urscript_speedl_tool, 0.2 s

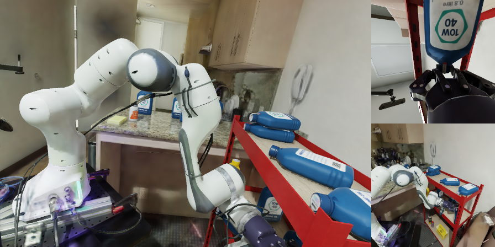R 322 390 271, 42 0 -91, 91 0 42, 37. Camera 342, 4 27 96, 99 -15 0

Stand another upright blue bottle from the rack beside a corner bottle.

speedl(in_tool([-0.128, -0.025, -0.013, 0.00, 0.00, 0.00]), a=5)
rq_move(254)
